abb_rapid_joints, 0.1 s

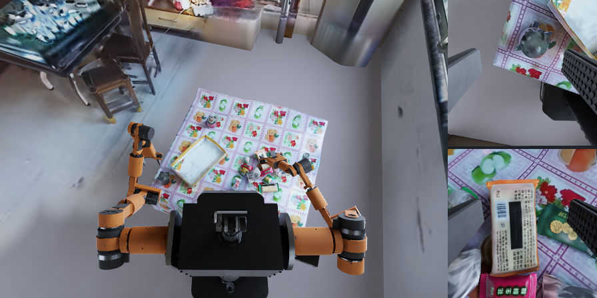R joints 123 -68 -121 -87 28 62 10, 571 -218 78, 65 23 -72, 34 -94 0, 73. L joints -120 -87 103 -109 -13 138 -21, 453 408 209, -2 1 -100, 1 -100 -1, 72. Camera -143 2 1418, 49 2 -87, 1 -100 -2
T_ROB_R: MoveAbsJ [123.1,-67.8,-120.8,-87.3,28.3,62.4,9.7], vmax, fine, tool0;
T_ROB_R: g_MoveTo 72.6;
T_ROB_L: MoveAbsJ [-119.7,-87.0,103.2,-109.1,-13.4,137.9,-20.6], vmax, fine, tool0;
T_ROB_L: g_MoveTo 72.0;

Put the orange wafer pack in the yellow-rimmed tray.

T_ROB_R: MoveAbsJ [122.9,-67.9,-122.6,-86.3,27.6,59.5,10.1], vmax, fine, tool0;
